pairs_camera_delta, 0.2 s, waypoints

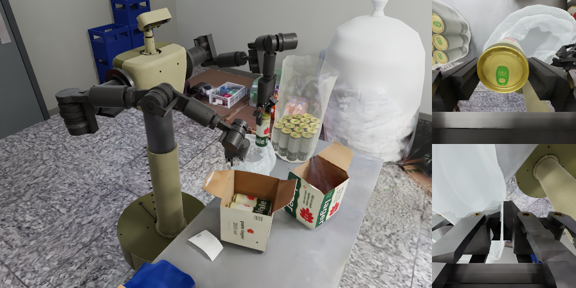R 80 84 1344, -1 44 90, -100 2 -2, 2. L 207 -108 1318, 1 76 65, -62 51 -60, 56. Camera 982, 0 -83 -56

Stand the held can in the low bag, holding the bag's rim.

R: position x=+1 y=+0 z=+0 rotation rx=-0.2 ry=-0.1 rz=+0.1 grip=-2 | L: position x=+1 y=+0 z=-1 rotation rx=-0.2 ry=+0.0 rz=-0.2 grip=-16
